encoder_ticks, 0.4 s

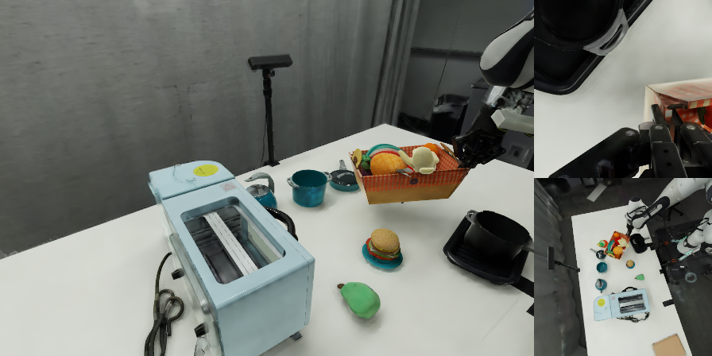R joints -26 22 -1 -123 23 145 -7, 527 -236 185, 13 18 -98, 61 76 22, 7. Camera 287 555 571, 70 -50 -51, -59 -81 -2
1747,2298,2039,651,2312,3700,1969,7

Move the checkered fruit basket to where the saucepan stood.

1697,2294,2010,630,2375,3734,1998,0
